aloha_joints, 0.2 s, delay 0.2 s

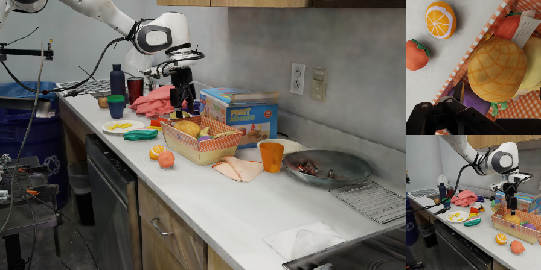R joints 17 28 -28 -99 7 128 37, 667 -121 136, 4 -14 -99, 76 65 -6, 88. Camera 104 -1396 508, 42 85 -30, 90 -44 0
[0.291, 0.487, -0.495, -1.736, 0.115, 2.238, 0.643, 1.00]

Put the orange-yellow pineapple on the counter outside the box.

[0.256, 0.601, -0.476, -1.670, 0.153, 2.246, 0.646, 1.00]
